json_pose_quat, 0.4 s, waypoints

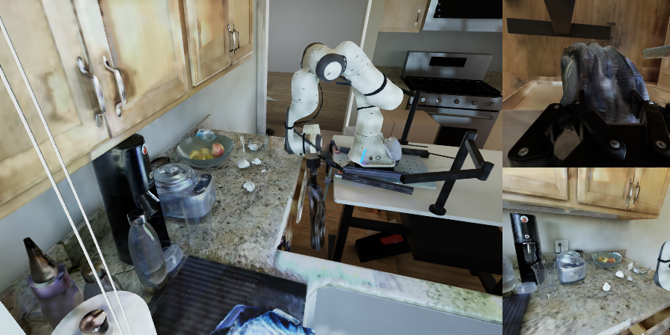R 212 35 -125, -16 13 -98, -1 99 13, 57. Camera 275 1339 751, 19 -84 -52, -98 -22 0
{"arm": {"position": [0.212, 0.035, -0.125], "rotation": [0.081, 0.010, -0.995, -0.064], "gripper": 0.057}}

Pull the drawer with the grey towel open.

{"arm": {"position": [0.180, 0.036, -0.130], "rotation": [0.128, 0.016, -0.990, -0.057], "gripper": 0.017}}
